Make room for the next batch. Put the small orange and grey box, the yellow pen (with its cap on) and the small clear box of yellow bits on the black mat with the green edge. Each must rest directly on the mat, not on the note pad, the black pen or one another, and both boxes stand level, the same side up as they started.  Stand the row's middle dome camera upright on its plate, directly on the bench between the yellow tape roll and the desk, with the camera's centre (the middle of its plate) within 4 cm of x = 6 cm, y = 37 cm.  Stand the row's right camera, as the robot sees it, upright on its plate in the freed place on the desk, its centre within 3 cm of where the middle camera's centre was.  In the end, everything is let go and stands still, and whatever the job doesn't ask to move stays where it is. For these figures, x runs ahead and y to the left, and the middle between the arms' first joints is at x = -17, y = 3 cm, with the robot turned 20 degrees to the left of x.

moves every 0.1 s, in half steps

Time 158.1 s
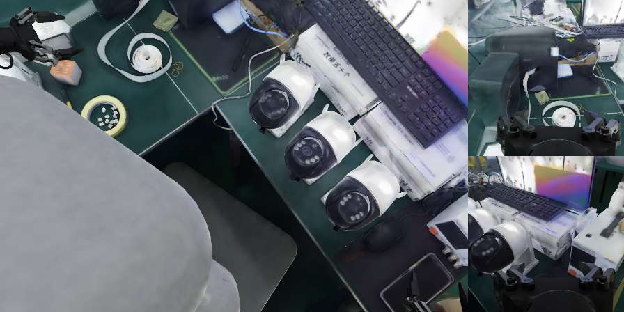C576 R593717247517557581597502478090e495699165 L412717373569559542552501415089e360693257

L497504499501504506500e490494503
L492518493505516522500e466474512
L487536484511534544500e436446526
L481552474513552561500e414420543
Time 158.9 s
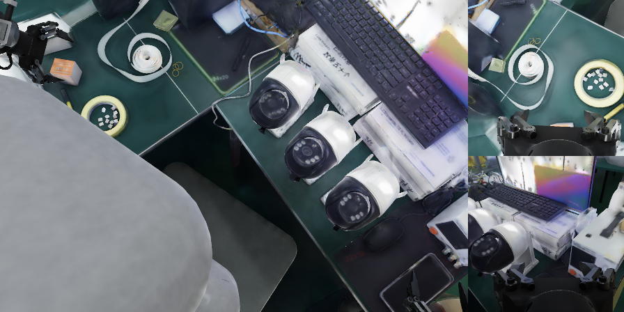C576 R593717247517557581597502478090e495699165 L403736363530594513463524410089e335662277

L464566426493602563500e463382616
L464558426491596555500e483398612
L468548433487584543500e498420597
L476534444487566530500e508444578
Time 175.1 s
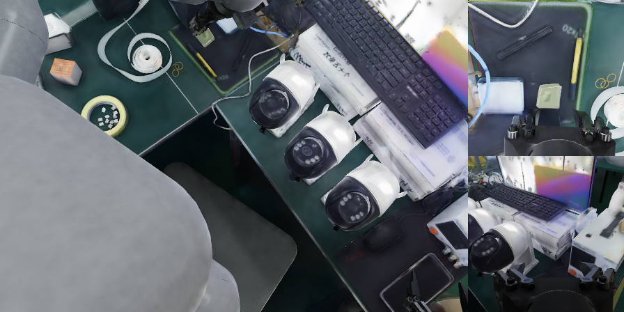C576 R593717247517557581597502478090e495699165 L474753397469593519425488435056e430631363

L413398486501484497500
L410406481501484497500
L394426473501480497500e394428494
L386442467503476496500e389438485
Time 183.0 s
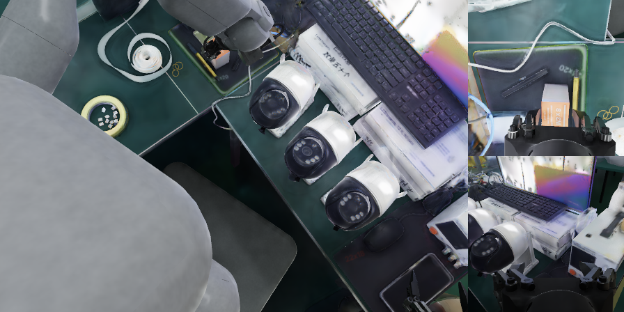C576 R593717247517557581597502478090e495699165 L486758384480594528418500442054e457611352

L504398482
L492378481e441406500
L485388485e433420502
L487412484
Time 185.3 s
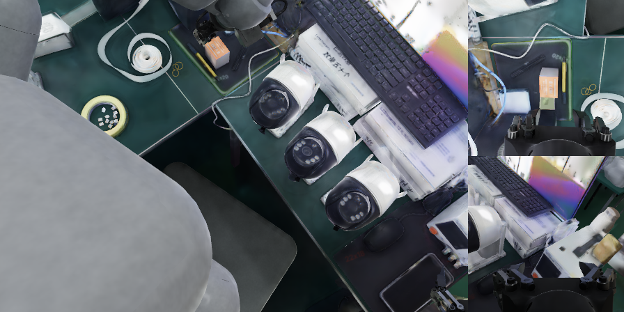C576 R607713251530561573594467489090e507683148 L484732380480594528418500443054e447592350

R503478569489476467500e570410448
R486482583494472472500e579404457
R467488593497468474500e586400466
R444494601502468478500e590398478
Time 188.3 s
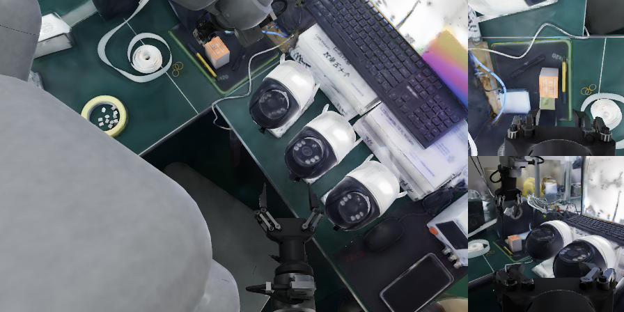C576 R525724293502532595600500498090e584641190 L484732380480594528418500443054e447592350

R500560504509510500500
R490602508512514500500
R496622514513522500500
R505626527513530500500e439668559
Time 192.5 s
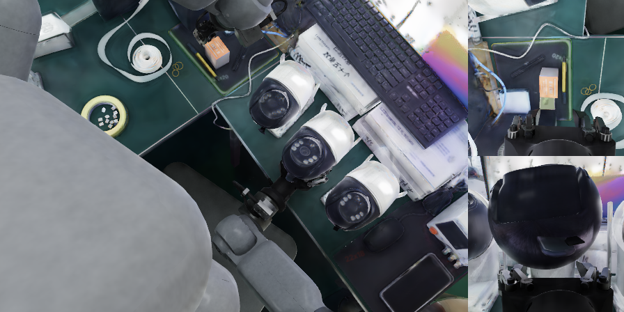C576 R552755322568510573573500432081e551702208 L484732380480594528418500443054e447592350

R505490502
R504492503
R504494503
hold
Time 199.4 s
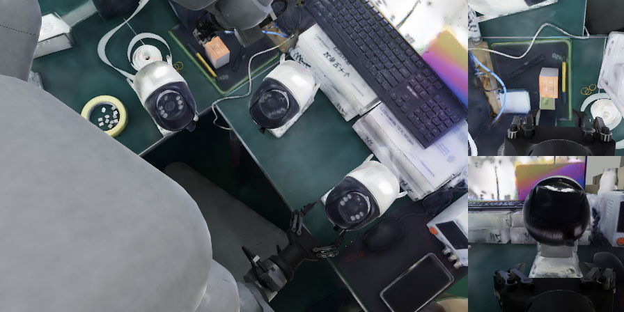C576 R557759281571523567568500427089e552689176 L484732380480594528418500443054e447592350

R503496501
R504496500
R503496501
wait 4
R522502511505500493500
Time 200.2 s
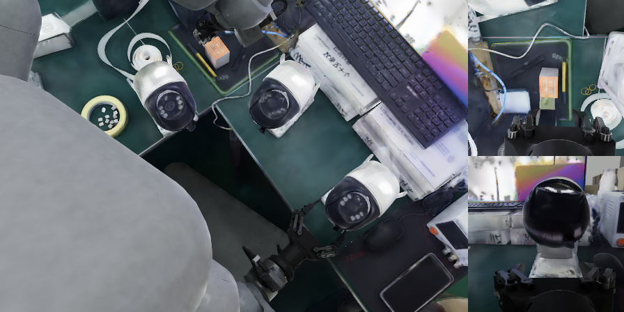C576 R558758282571522567568500427089e552689176 L484732380480594528418500443054e447592350

R542504523509500488500
R551506531509502488500
R547504536510502490500e472522499
R542502539508500493500e467520493
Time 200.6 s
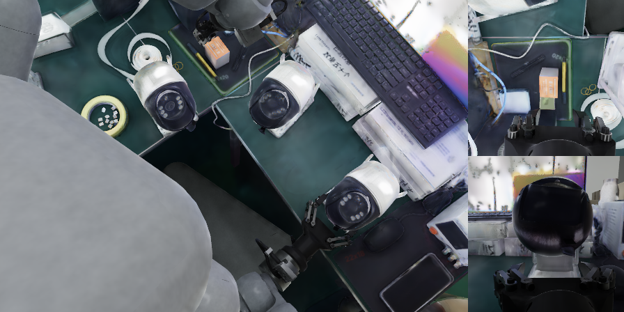C576 R567759288572512568569500427089e550692178 L484732380480594528418500443054e447592350

R539506526
R534506525502502499500
R531502527e484514504
R526502527e479514500
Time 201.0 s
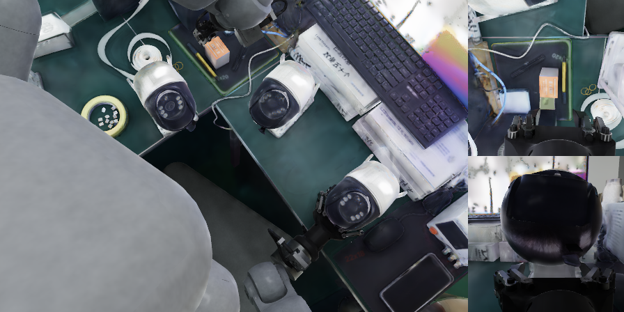C576 R573759293572510568569500427089e548693178 L484732380480594528418500443054e447592350

R523504517
R510504510
R503502505
R499504503
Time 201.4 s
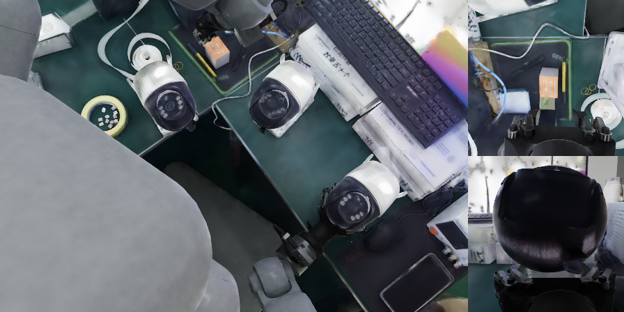C576 R576759295573510568568500427089e547694179 L484732380480594528418500443054e447592350

hold
hold
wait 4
R500500500500500500460
R500500500500500500460
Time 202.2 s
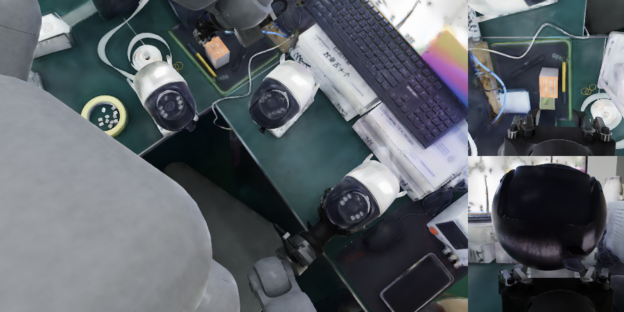C576 R576760295573510567568500426080e547695179 L484732380480594528418500443054e447592350

R498500501502500499460
R498500501502500499460
R498500501500500500460
R494478497
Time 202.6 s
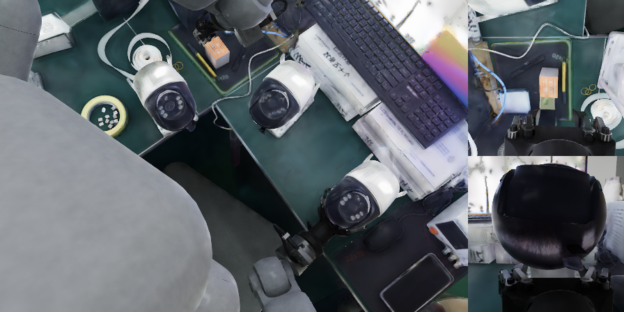C576 R576759295573510567568500426080e547694179 L484732380480594528418500443054e447592350

R489456492
R494460494
R504476498
R506488499e494500494
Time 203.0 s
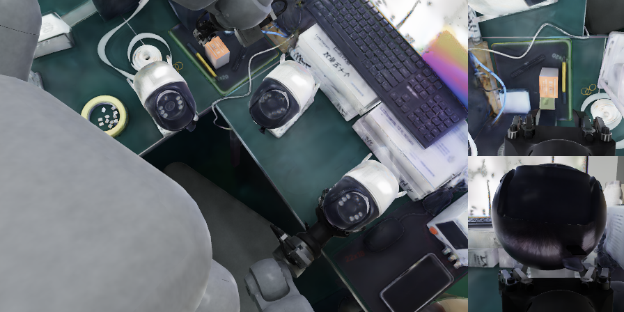C576 R574755294573511567568500427080e548692177 L484732380480594528418500443054e447592350

R504490500e494500494
R504490503
R502490504
R502492504
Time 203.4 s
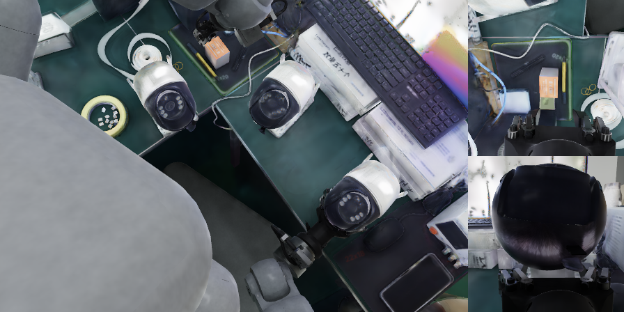C576 R574755294573511567568500426080e547692176 L484732380480594528418500443054e447592350

R503496501
hold
hold
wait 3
R494500522500506500490
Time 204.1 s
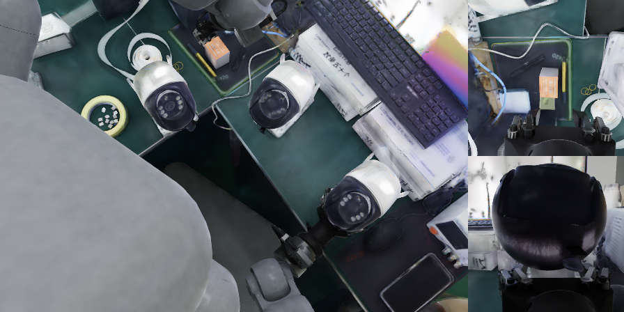C576 R575754294574510567567500426080e546694177 L484732380480594528418500443054e447592350

R487500543500512500490
R467498573503512501490
R456498586503508501490e435562556
R438500591503492501490e452544545
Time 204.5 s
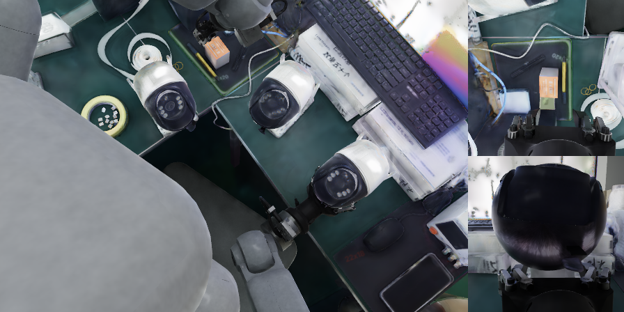C576 R568754308577510563564499423080e538702185 L484732380480594528418500443054e447592350

R431502586502480504490
R432502576500474500490
R435500572500474500490
R454512550500480500490
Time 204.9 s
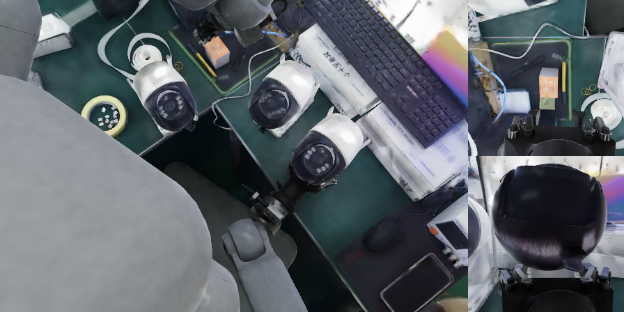C576 R555755322565509575576500435080e536705190 L484732380480594528418500443054e447592350

R473524531501488502490
R490530510
R494524506
R496512502500500500514
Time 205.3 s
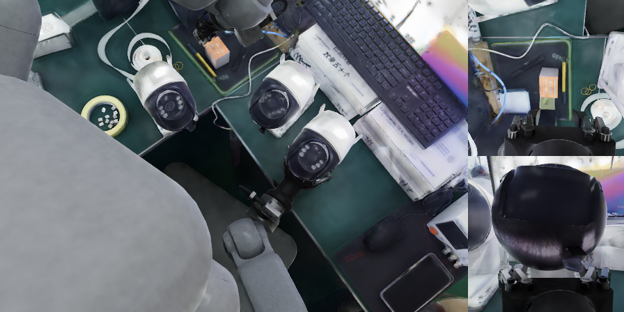C576 R553759324562510577578500437080e536706193 L484732380480594528418500443054e447592350

R496504502500500500510
R496500502500500500508
R497506499
R499506498
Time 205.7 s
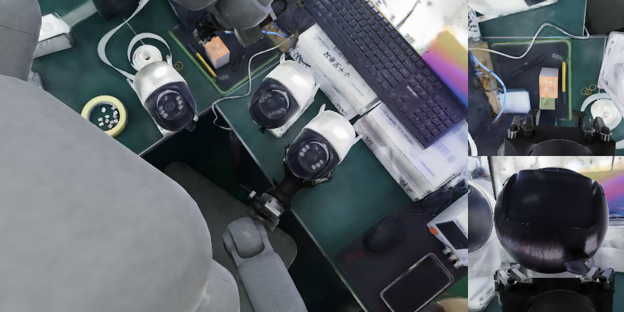C576 R553759325562509578578500437088e536707193 L484732380480594528418500443054e447592350

R499506498
R499506498
R499504498
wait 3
R480498477
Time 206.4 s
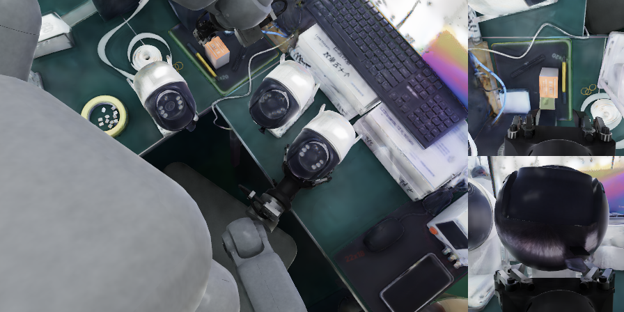C576 R553759325563509577578500437088e536707193 L484732380480594528418500443054e447592350

R462494452
R429496425498486501500
R413496408498476501500
R421500409497472499500
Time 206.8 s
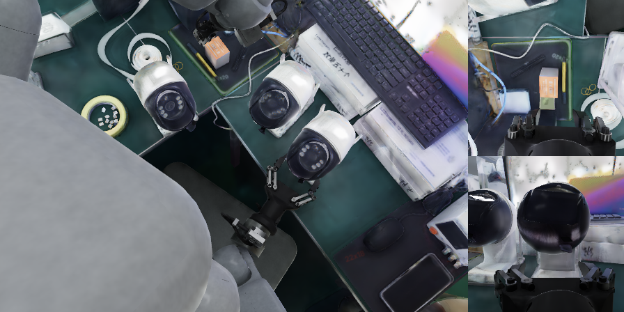C576 R539758311555509583584501445088e537702183 L484732380480594528418500443054e447592350

R432502421498474501500
R464500456500484500500
R488502482e515488494
R499496498
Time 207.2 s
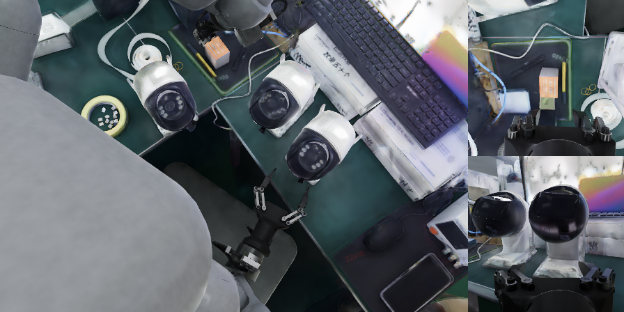C576 R533758303547510588588501453088e540697177 L484732380480594528418500443054e447592350

hold
hold
hold
hold
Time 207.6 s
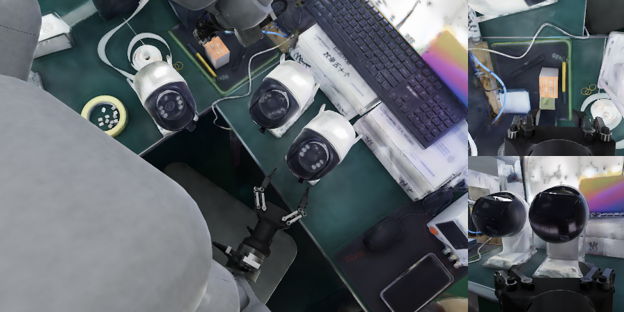C576 R533758303547510588588501453088e540697177 L484732380480594528418500443054e447592350

hold
hold
hold
hold
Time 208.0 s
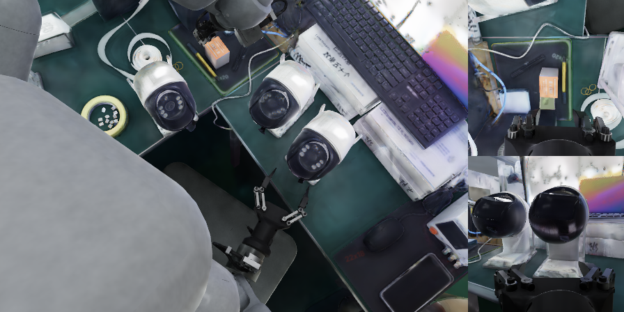C576 R533758303547510588588501453088e540697177 L484732380480594528418500443054e447592350

hold
hold
hold
hold
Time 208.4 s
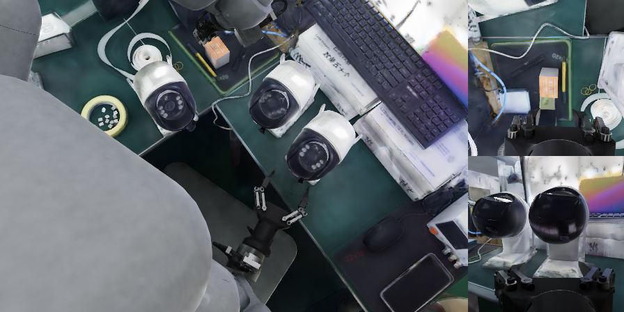C576 R533758303547509588588501453088e540697177 L484732380480594528418500443054e447592350

done
